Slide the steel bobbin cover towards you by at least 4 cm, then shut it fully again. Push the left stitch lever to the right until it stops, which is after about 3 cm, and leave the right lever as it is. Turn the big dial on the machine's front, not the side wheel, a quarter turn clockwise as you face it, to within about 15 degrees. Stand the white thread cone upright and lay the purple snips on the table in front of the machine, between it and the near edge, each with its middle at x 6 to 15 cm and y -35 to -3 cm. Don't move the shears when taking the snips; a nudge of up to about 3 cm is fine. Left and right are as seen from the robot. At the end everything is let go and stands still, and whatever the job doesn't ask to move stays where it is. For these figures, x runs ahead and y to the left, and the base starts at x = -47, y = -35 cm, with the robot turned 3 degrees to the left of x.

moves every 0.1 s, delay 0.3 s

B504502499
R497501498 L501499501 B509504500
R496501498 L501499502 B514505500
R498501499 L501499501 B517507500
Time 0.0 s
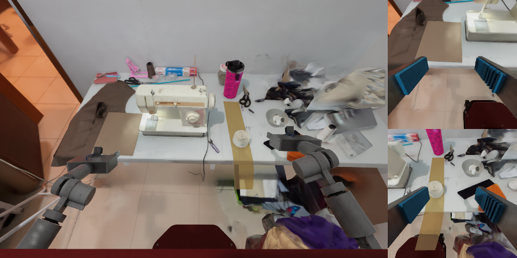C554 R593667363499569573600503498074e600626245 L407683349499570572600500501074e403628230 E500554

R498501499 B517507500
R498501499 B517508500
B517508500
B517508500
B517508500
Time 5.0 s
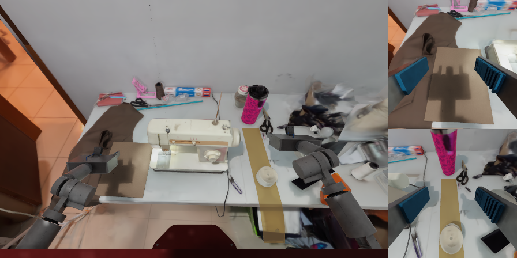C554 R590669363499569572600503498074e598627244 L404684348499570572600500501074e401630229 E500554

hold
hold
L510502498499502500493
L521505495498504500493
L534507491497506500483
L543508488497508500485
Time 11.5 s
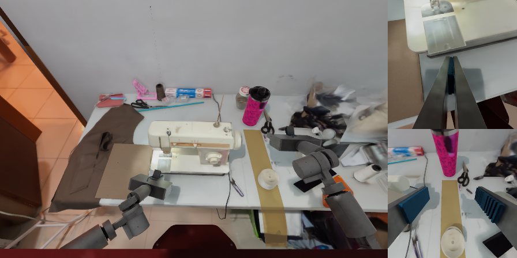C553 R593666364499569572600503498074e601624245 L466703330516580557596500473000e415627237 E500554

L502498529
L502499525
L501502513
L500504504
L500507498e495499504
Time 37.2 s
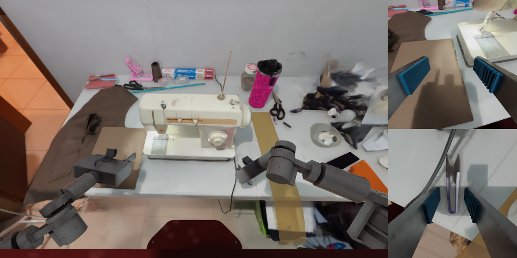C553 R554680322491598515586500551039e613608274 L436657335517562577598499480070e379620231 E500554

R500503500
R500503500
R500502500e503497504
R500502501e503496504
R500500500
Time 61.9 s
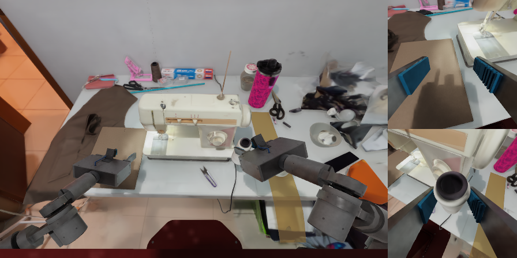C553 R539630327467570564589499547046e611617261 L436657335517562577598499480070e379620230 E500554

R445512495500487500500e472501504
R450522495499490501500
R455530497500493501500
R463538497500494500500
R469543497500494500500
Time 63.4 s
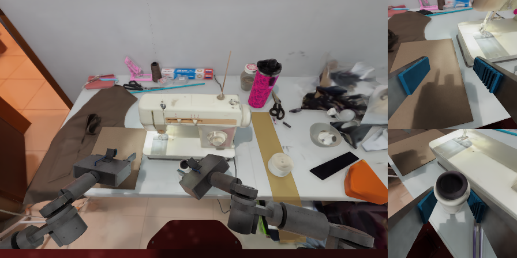C553 R493662324448569550569500572046e591620260 L436657335517562577598499480070e379620230 E500554

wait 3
R500501500500499500525
R500501500500499500525
R500500501500500500509
hold
hold
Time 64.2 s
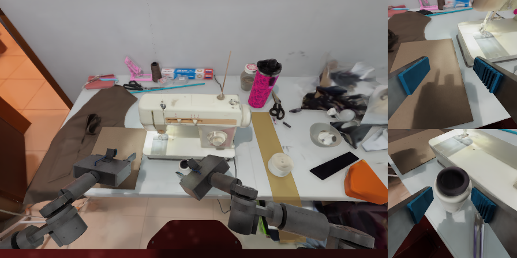C553 R493663323448569550569500572066e592620259 L436657335517562577598499480070e379620230 E500554

hold
R505491495
R510483490
R514478488
R516475487
R522472488
R526470488
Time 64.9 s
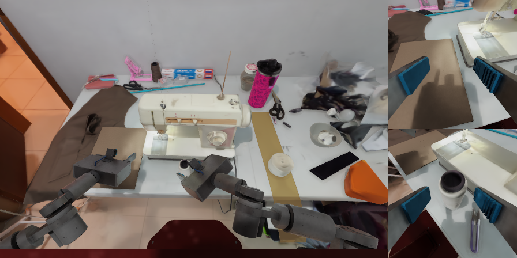C553 R496658321448569550569499573070e594620259 L436657335517562577598499480070e379620230 E500554

R523475491
R519480494
R510490498
R503498500
hold
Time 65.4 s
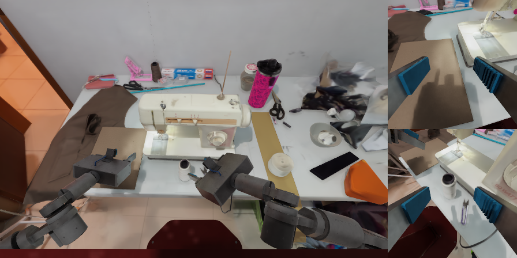C553 R507644315448569550569500572070e601620258 L436657335517562577598499480070e379620230 E500554

hold
hold
hold
hold
hold
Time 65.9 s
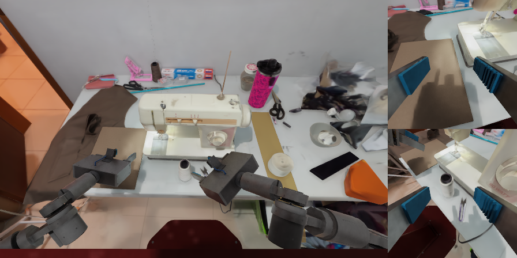C553 R508642315448569550569500572070e602620259 L436657335517562577598499480070e379620230 E500554

hold
hold
hold
hold
hold
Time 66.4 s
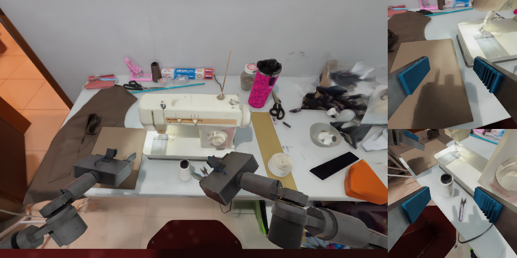C553 R508642315448569550569500572070e602620259 L436657335517562577598499480070e379620230 E500554

hold
hold
hold
hold
hold
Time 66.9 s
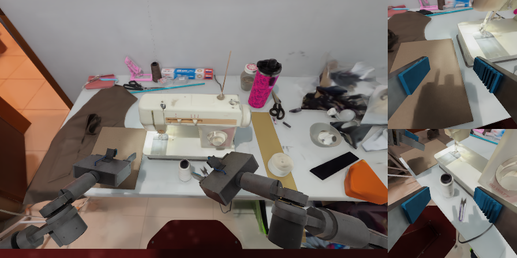C553 R508642315448569550569500572070e602620259 L436657335517562577598499480070e379620230 E500554

done
